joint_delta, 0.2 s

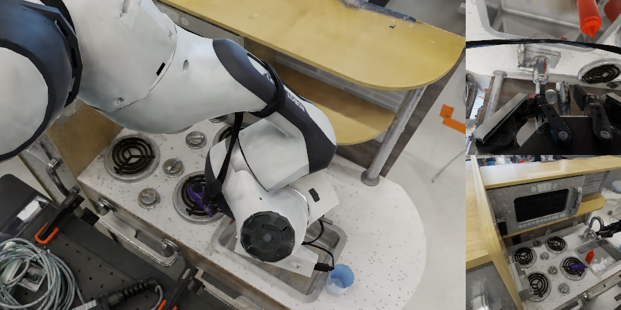R joints 4 47 -22 -113 121 146 -137, 618 -172 132, 61 17 -77, -26 96 0, 46. Camera 215 -306 897, 44 30 -84, 56 -83 0

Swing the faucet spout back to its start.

R432533483546383380483480
